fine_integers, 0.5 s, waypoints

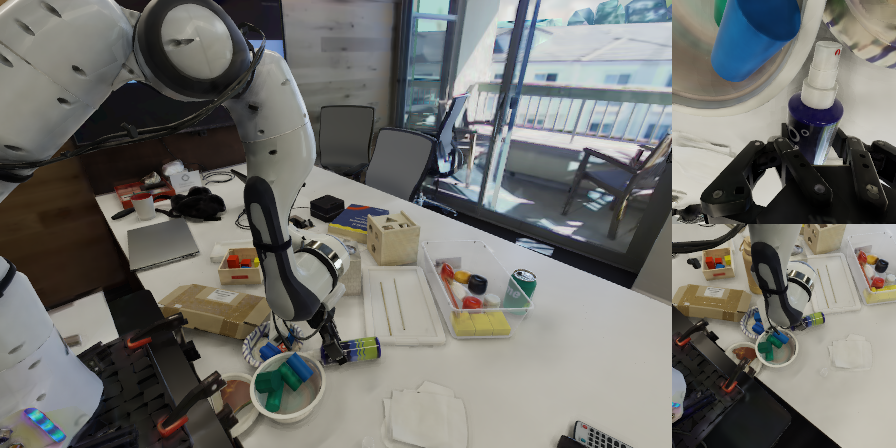R 493 -95 25, 23 -29 -93, 53 84 -13, 50. Camera 134 -514 655, 58 68 -46, 75 -66 -2
49273,-9536,2545,7594,27169,-3171,4983

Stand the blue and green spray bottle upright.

51127,-10722,7128,7136,28591,-5153,945
